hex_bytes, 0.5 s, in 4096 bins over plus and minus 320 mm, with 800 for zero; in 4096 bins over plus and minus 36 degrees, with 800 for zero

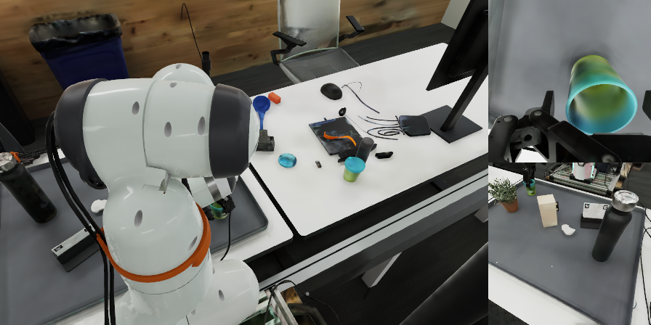R -82 827 590, 12 99 13, -72 0 69, 88. Camera 892, 0 73 68, 100 0 0

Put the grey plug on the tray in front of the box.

6C77AF6977F0841699000
